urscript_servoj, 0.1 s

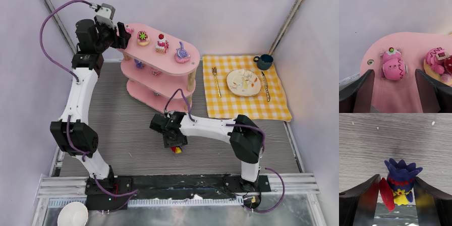R joints 63 108 81 -57 16 55, 172 5 59, 28 -2 -96, 14 -99 6, 46. L joints -4 99 106 -13 21 3, 522 218 405, 91 -41 -10, -41 -91 -2, 60. Camera -174 26 955, 50 0 -87, -1 -100 -1
servoj([1.1027, 1.8911, 1.4138, -0.9864, 0.2749, 0.9526]) # right
rq_move(121) # right
servoj([-0.0622, 1.7304, 1.8503, -0.2251, 0.3682, 0.0597]) # left
rq_move(81) # left

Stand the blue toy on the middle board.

servoj([1.1496, 1.8012, 1.3864, -0.9519, 0.4549, 0.9705]) # right
rq_move(255) # right
servoj([-0.0288, 1.6015, 1.7549, -0.2568, 0.3868, 0.0533]) # left
rq_move(79) # left
